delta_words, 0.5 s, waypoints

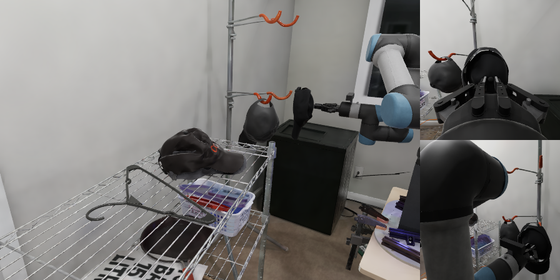R 561 335 1456, -85 1 53, 53 0 85, 19. Camera 406, 0 34 94, 100 0 0

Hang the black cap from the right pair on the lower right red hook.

R left 29 up 1 away 27 ccw 3 close 19
